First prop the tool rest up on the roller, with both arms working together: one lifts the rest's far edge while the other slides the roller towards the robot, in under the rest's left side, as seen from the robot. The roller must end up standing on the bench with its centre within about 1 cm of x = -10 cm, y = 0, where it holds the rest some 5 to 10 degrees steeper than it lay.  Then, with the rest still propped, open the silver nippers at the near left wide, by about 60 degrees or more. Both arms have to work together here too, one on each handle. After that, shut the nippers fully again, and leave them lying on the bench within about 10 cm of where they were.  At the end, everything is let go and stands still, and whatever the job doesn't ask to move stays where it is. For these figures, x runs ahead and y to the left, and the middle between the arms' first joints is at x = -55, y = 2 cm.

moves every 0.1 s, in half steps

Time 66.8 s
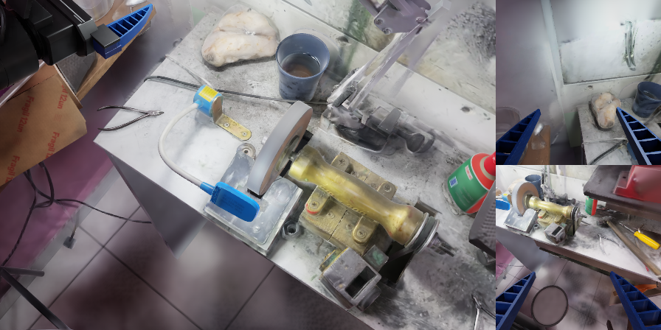C568 R541637222519557580597500477102e474603130 L457640374567526569572498431102e380664287

R485526538503496498460 L507502493501512509460
R471552574507492495460 L512504486503524518460
R456562594509488499460 L514504488502528520460e444468566
R456558594509488499460 L515506487502528520460e448464566
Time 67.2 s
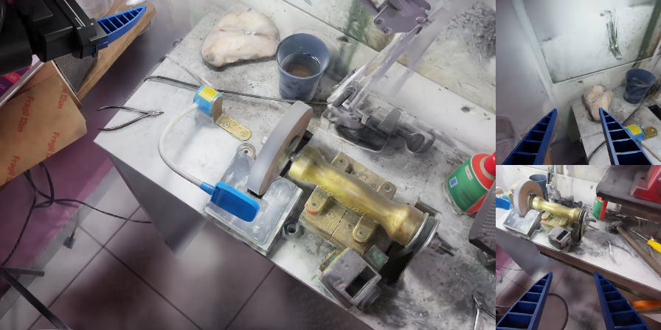C568 R537647236517553583598497481049e478606131 L460641371574534558559507420048e374660295

R456554594508488497460 L518512485503528522460
R457552596508488497460 L522512482502528520460
R457548596507488500475 L522512482502528520476
R456546594507488500493 L523512481502528520494
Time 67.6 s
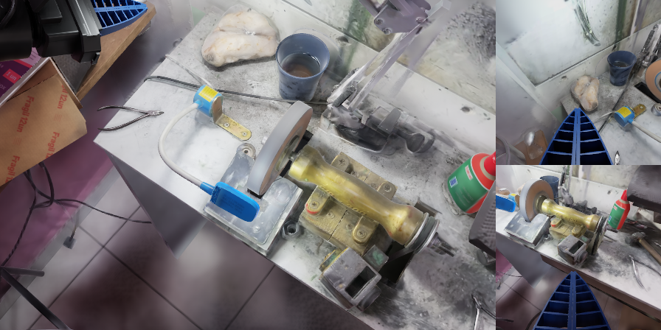C568 R531657254513549586599495487000e492609136 L464644367579545542539516409000e370653305

R457542596496484501500 L525514480502528520500e484454553
R458538600485482503500 L528514480502528520500e484448553
R464528609483480500500 L526518482503528522500
R464524613484480501500 L529516479502528520500
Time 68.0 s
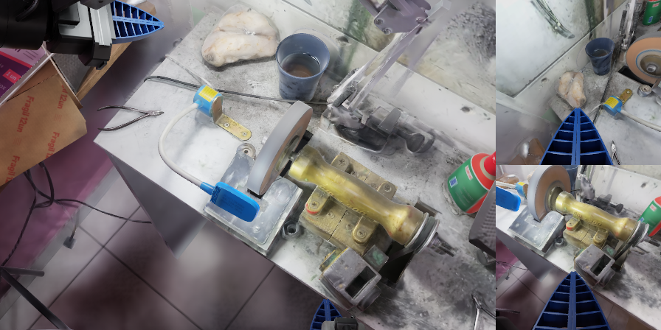C568 R523666274503558582600497498000e512615151 L470648362578556526517522404000e369644315

R468522611484480501500 L531516478504528517500
R470520604483480500500 L531516478509530513500e506458533
R474520589483480500500 L534522476512530511500e502462528
R476520578484482501500 L537524476515530511500
